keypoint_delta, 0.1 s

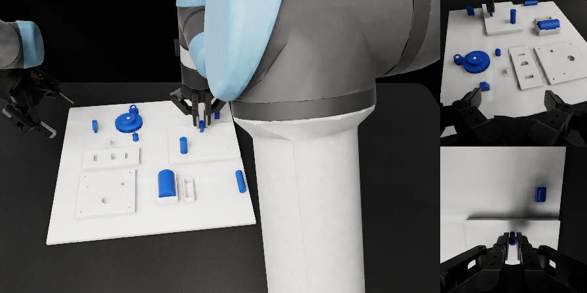R -33 641 736, 0 100 0, 99 0 13, 11. L -323 611 701, 70 71 -9, -13 0 -99, 85. Camera 697, 1 70 71, 100 -1 0

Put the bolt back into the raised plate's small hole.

R500502500511500501489500499 L500500500499500496501500504
